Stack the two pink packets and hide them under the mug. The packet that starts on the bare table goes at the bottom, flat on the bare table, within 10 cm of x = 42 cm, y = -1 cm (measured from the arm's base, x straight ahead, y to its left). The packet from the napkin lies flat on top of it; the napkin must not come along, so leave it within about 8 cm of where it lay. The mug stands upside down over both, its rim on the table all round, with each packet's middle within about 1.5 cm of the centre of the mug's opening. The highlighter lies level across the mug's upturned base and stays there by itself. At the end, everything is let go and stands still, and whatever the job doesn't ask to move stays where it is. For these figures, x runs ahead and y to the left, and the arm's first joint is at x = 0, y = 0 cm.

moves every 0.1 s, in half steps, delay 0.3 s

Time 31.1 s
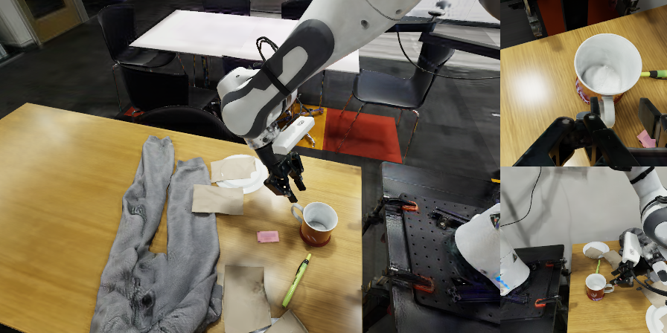C546 R530642359552577463442500418045e568506337

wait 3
R502524499
R501550502
R501550502
R503566501
R501570502503498501500
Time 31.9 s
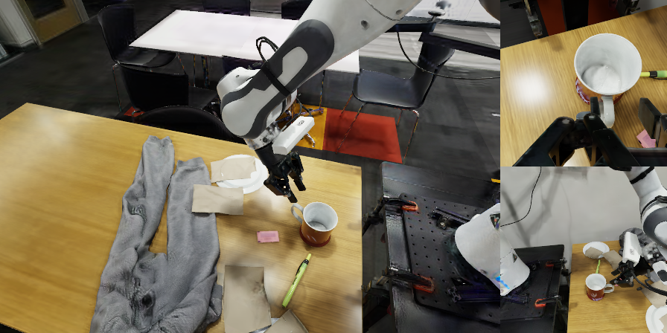C546 R531642358553576463443500418045e568507336

R498570501
R496564499
R491550499
R491542499
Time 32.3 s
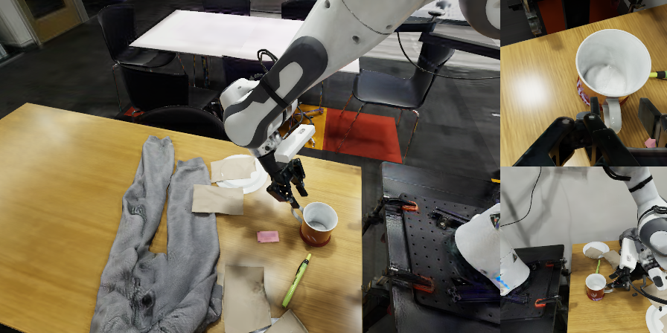C546 R533648358554575462443500418045e566510337

R491536499
R493534498
R497534497
R497532497
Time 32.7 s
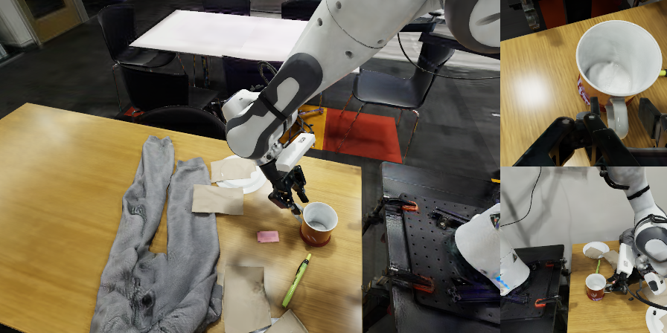C546 R534654357555575463443501418045e564513337

R499532496
R500532494
R501528496
R499524496
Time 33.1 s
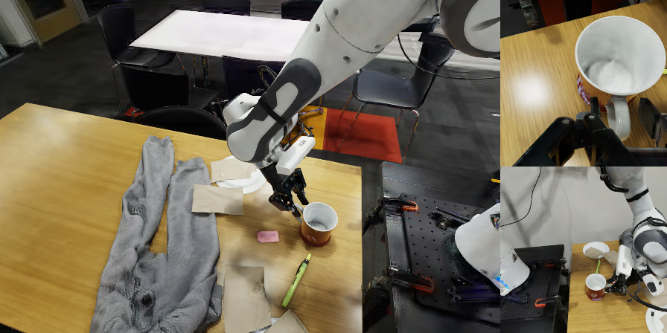C546 R535656357555575463443501418045e563514337

R499520496
R497518497
R497516497
R497516497
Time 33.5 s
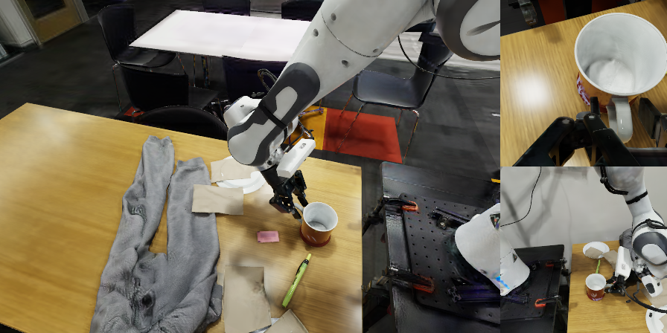C546 R535658356555575463443501418045e563515337

R499514498
R499510498
R500504500
hold
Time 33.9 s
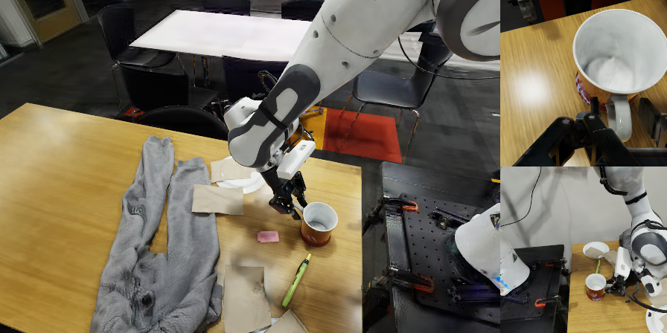C546 R535659356554576464444501417045e563515337

hold
hold
hold
hold
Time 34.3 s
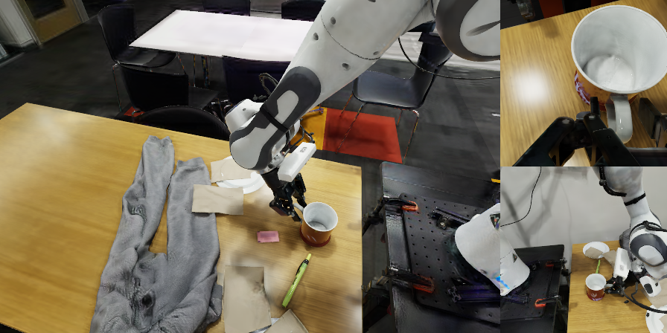C546 R535660356553577464443500418045e563515337

hold
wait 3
R499498503500498500460
R499498503500498500460
R499498503500498500460
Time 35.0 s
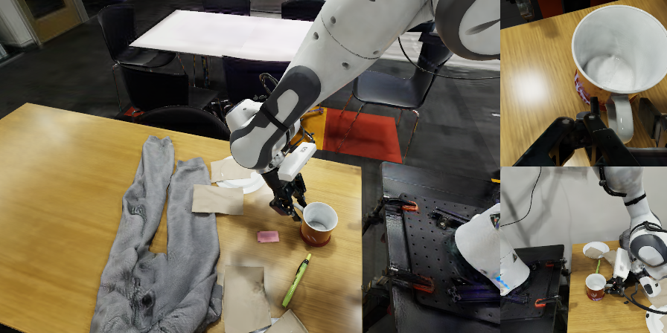C546 R535660356553577463443500418045e563515338

R499498503500498500468
R499498503500498500478
R501498502500498500488
R501498502500498500487
